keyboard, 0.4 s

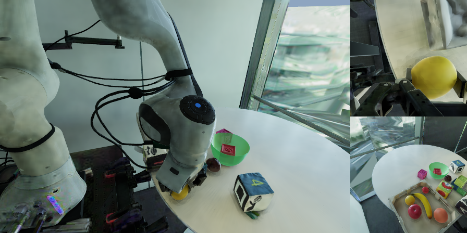R 31 468 372, -5 97 25, 98 -1 21, 57. Camera 493, 2 47 88, 100 -4 0

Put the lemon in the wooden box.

> d2 r90 s5 k1 q1 x40
